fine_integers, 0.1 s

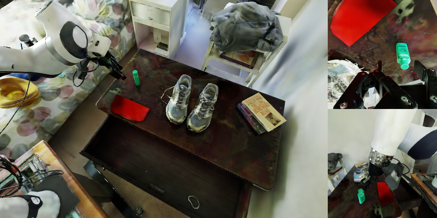R 609 162 149, 35 -24 -91, 44 90 -7, 64. Camera 378 -298 709, 35 30 -89, 66 -75 1
60935,16238,14937,5948,26591,-2256,6414

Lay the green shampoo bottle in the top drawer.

62291,17898,14220,6705,25797,-2097,7125
